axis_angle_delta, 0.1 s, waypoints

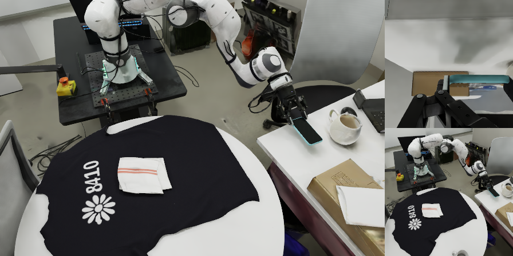R 559 651 24, 83 10 -55, -12 99 0, 72. Camera 1165 -41 883, -63 22 -74, 34 94 -1

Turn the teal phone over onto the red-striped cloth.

position: 0.1 0.4 0.2; rotation: 0.42 0.60 0.68 0.4; gripper: 5.5
